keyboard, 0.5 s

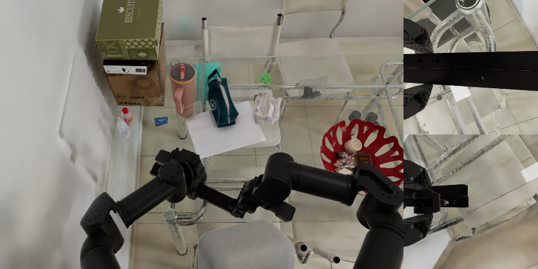R 103 1208 342, -24 97 11, -44 -1 -90, 37. L -33 1282 425, 14 99 -7, 44 0 90, 51. Camera 1300, -2 89 46, 100 2 0

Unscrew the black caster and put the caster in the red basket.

R> r4 s1 x37 L> x20
